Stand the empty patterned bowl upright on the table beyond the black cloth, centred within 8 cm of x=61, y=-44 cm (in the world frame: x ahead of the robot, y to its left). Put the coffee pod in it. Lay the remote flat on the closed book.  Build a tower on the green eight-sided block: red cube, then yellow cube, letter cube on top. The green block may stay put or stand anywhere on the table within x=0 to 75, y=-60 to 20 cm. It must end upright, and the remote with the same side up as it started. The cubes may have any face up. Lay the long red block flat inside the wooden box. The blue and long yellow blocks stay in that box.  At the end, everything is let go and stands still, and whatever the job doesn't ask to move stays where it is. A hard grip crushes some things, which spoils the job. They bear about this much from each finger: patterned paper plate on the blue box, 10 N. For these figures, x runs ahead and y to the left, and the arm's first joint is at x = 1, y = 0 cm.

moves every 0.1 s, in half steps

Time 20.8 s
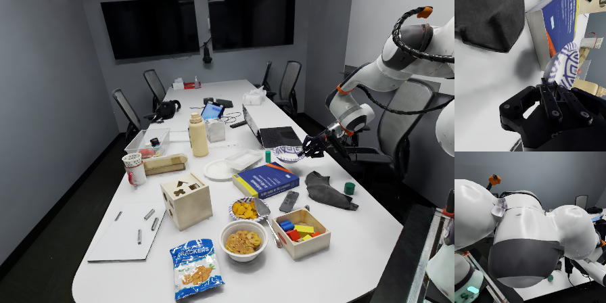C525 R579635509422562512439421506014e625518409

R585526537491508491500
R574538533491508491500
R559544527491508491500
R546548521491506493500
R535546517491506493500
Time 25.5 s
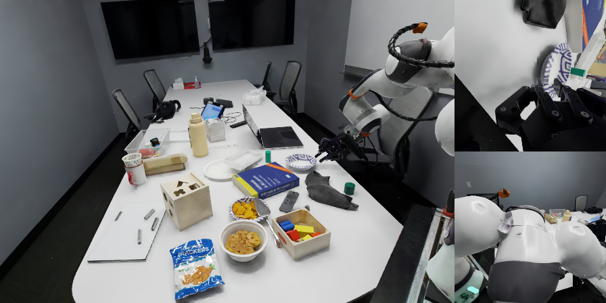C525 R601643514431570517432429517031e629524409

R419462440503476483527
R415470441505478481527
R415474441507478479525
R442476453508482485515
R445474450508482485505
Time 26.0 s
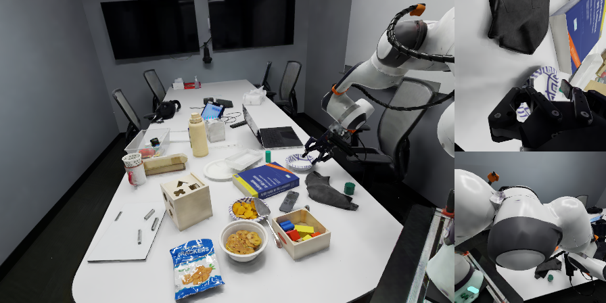C525 R585640506436577510424436509058e620513408

R447474448507480483500
R438472441507478481500
R450474453506482485500
R447472448507482483500
R448472442507480483500
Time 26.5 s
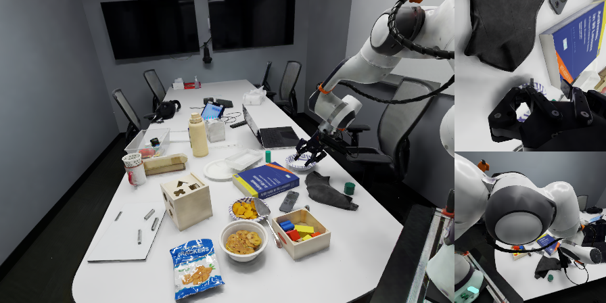C525 R574638497443582506418443500058e613506406

R444472432507478481500
R459474446506482485500
R462472441505482483500
R465472433507480481500
R461470423507478479500
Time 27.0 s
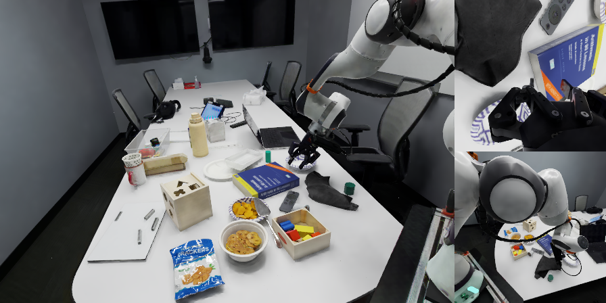C525 R565636487451587502413452489058e606498402

R470472438505482483500
R473470433505482483500
R478470427505482481500
R478468414505482479500
R483470434505486483500
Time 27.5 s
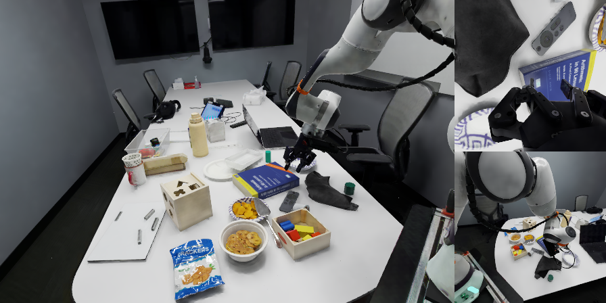C525 R559633474461592499411461477058e599490396

R485468430505486483500
R489468423505486483500
R492468412505484481500
R495472432504488485500
R496470428504486485500
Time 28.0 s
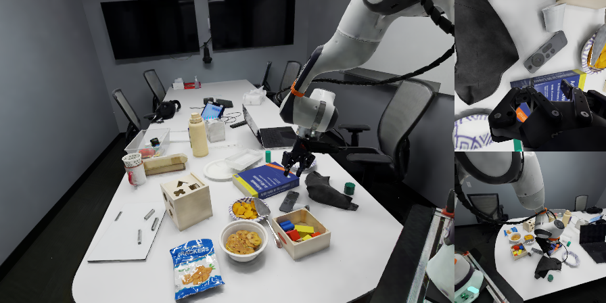C525 R556631460470595497410471467058e594483389

R500468423505486483500
R502468413505484481500
R501470433506488487500
R501474429506486485500
R504480424505484483500
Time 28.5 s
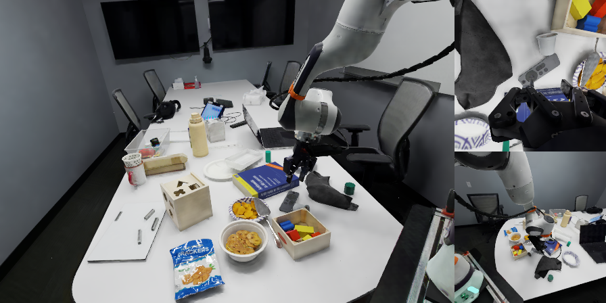C525 R556629446480598496411480458058e590477381

R507486416507482481500
R502506423507480481500
R500518437507482481500
R501526455507484483500
R499526472506486487500
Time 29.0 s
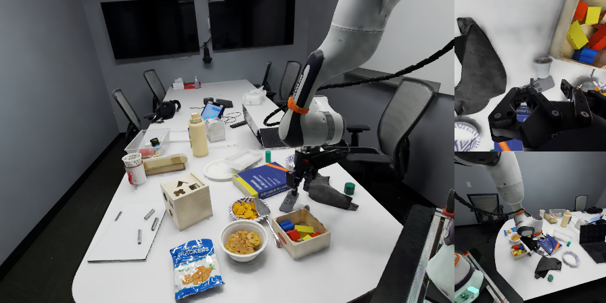C525 R557633432493600496416492447058e585475375

R500524486506488489500
R500524498505492491500
R499524508505494493500
R496524511503496495500
R494524513503496495500
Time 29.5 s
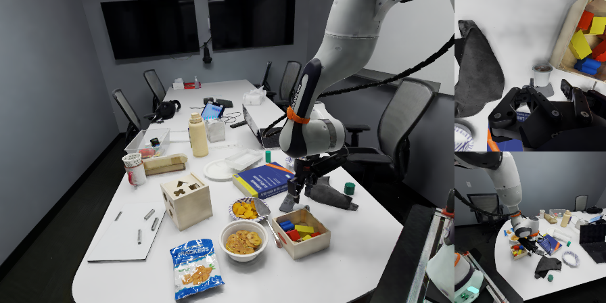C525 R557637429498600497418497443058e581477375

R494524515503496495500
R491524518505496495500
R489522518503496495500
R489516520
R489512520
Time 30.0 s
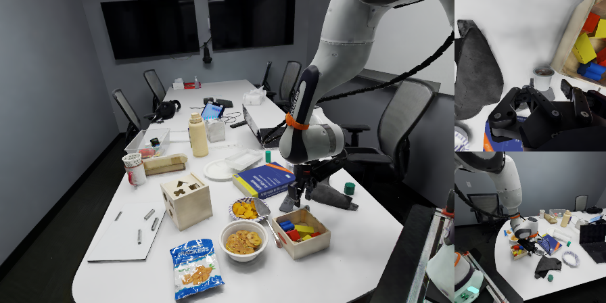C525 R558640428500600497420499441058e579479376

R489506522
R489504522
R489504520
R489504518
R490504516
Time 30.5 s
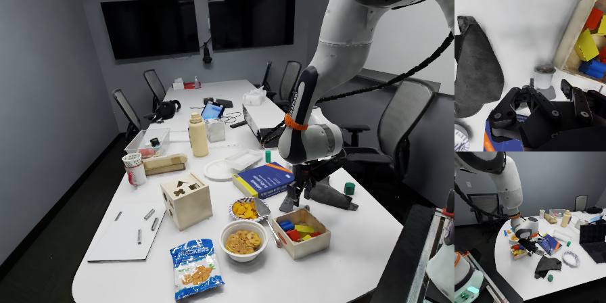C525 R557640430500600498420499440058e578479377

R493504509
R497504505
hold
hold
hold
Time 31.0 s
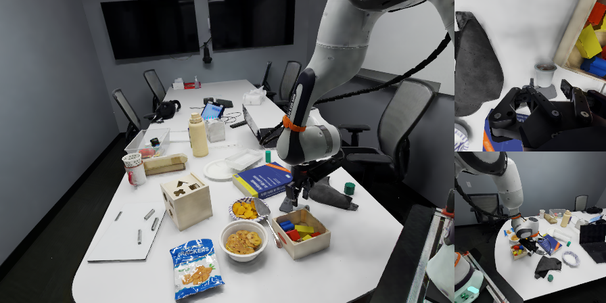C525 R556641431501600499420500440058e577481377

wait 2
R500514500
R500526500500498500500
R500536500
R498532502
R496530503
R494526503501496504500
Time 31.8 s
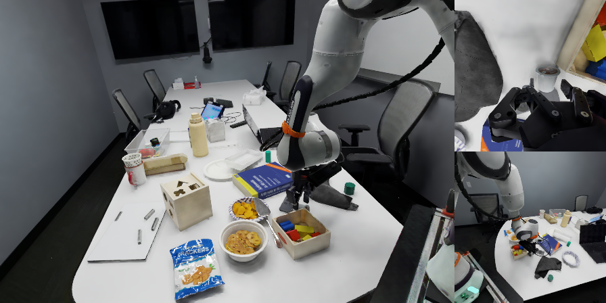C525 R557645430502600499420501440058e575483380

R494524503
R494524503
R496524503
R497524505500494502500
R496520503500494502500
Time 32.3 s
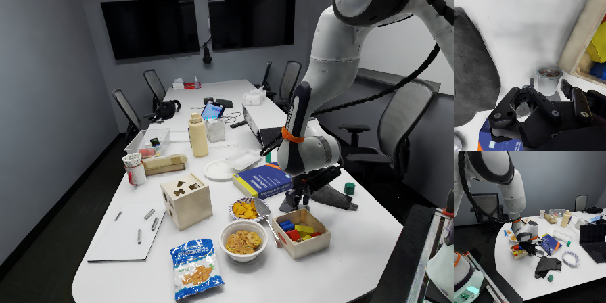C525 R557649431502600499420501440058e575486382

R494514503500494502500
R494508503501494504500
R494504501501494504500
R496502501501494504500
R498502500499494504500
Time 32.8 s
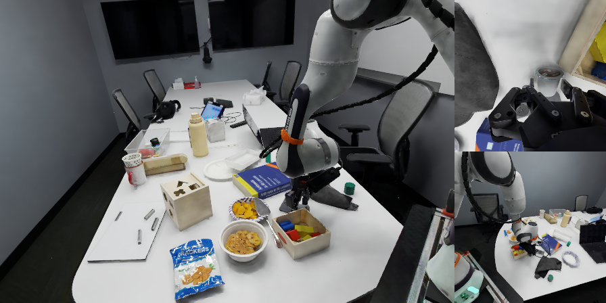C525 R556650431502600499421501439058e574487383

hold
hold
hold
hold
R496500499
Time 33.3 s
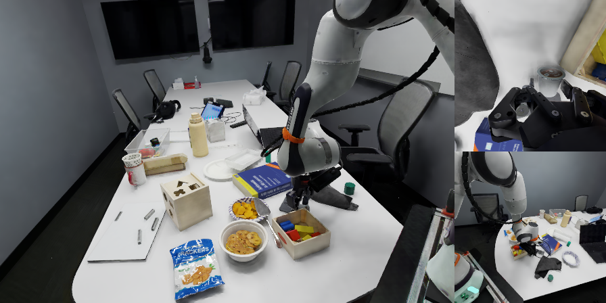C525 R557650431500600499422499438058e576487384

R496500499
hold
hold
hold
R500500500500502498460
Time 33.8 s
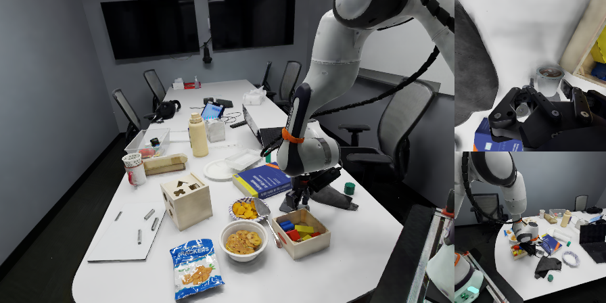C525 R557650431500600499421499438057e576487384

R500500500500500498460
R500500498500500498460
R502500500500500498460
R504500499500500498460
R504500499500500498460
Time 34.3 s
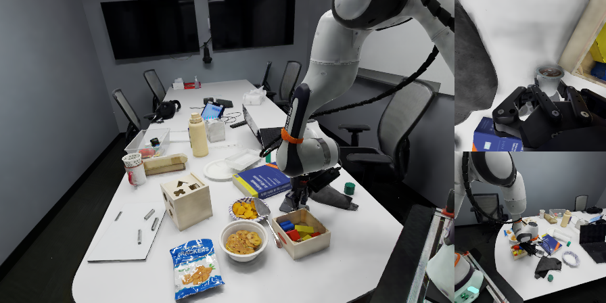C525 R556650431500600499422500438042e575487384

R504500499500502500460
hold
hold
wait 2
R502476498
R502452498
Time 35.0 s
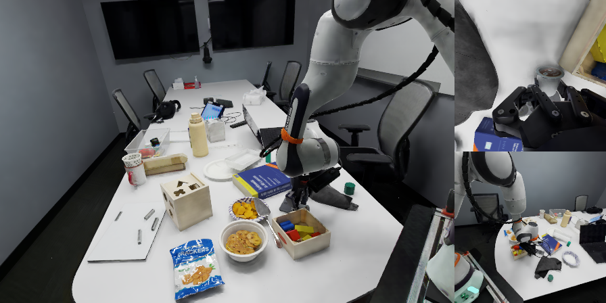C525 R556650431501600499421500438042e575487383

R507436519502488500490
R510422535504474497490
R517424552502468498490
R521432567502470498490
R525444577500472498490
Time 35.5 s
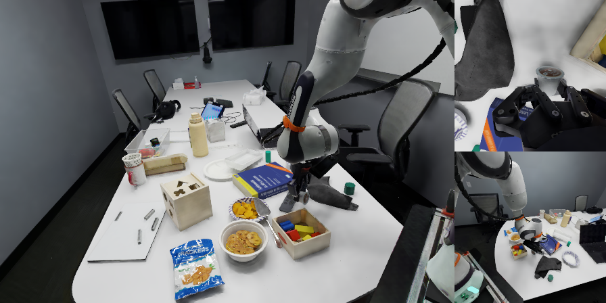C525 R559641441501600503429503430042e578483381

R520458562500478498490
R522466563500476498490
R523468569500472498490
R523468579502470498490
R519472566500476498490
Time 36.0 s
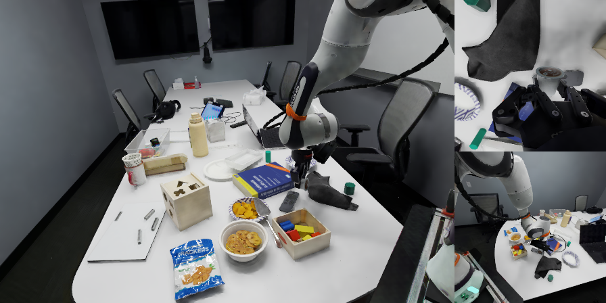C525 R563636455501600505438504422042e582482383

R521476569502474498490
R520478574501472496490
R522480586501468496490
R517486568499474496490
R518486574499474496490
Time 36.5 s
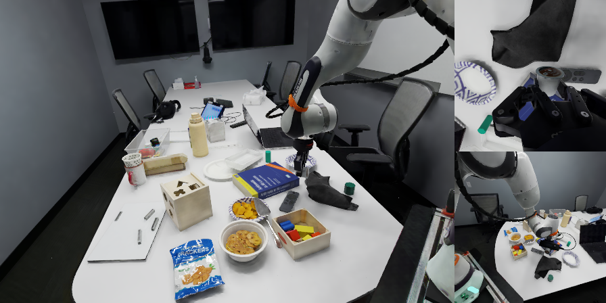C525 R567631468501600507449507414042e586484386

R519486578501472496490
R518482588502470498490
R514486571502474498490
R516486574500474498490
R517486578502472498490
